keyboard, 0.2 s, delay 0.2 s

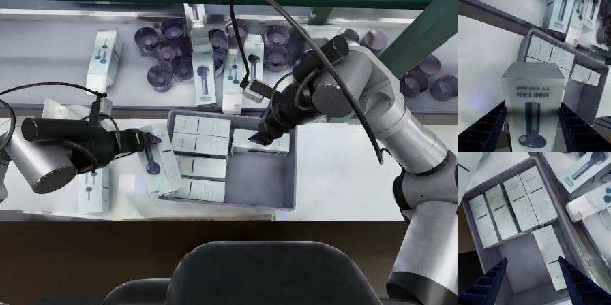R 91 651 238, -47 88 5, 43 18 89, 76. L -191 667 195, 38 85 36, 88 -46 15, 68. Camera 884, 3 97 25, 100 -3 0

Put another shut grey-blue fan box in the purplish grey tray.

R> a9 r24 s4 k2 e5 j3 L> d26 r6 w11 i3 q3 l5 x3
